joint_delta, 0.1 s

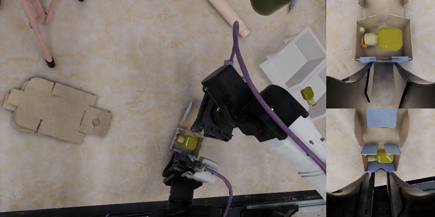R joints 38 118 103 -75 1 60, 284 -49 96, 0 1 -100, -37 -93 0, 35. L joints -74 100 38 18 -43 -32, 203 -18 24, 80 -32 -51, -37 -93 -1, 34. Camera 302 199 703, 5 -24 -97, -1 -97 24

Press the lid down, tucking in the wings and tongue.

R503504480512502507499 L500500500500500500499
